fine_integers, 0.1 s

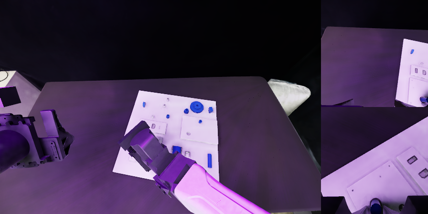R 325 40 29, 48 43 -77, 67 -75 0, 28. L 333 243 231, 73 -1 -68, -1 -100 0, 74. Camera 210 -1 554, 52 -5 -85, -9 -100 0
32487,3954,2871,-25642,-9785,-9346,2790,33293,24291,23090,28730,-99,12529,7382

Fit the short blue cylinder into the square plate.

33111,4473,4444,-25361,-9685,-9828,2854,33287,24289,23071,28742,-102,12501,7383
